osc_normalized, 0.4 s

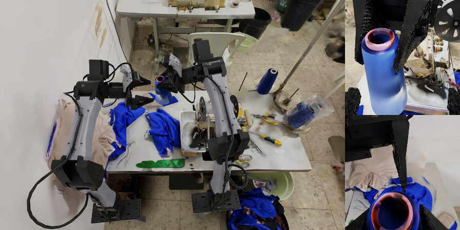R 386 -20 390, 14 92 -37, 99 -15 1, 41. L 356 24 380, 12 -95 -30, -99 -12 -5, 81. Camera -101 -34 946, 52 -3 -85, -9 -100 -2

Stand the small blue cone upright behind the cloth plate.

[0.002, 0.000, -0.006, -0.006, 0.003, 0.001, 1.00, 0.013, -0.128, -0.028, 0.027, 0.008, -0.029, -0.75]
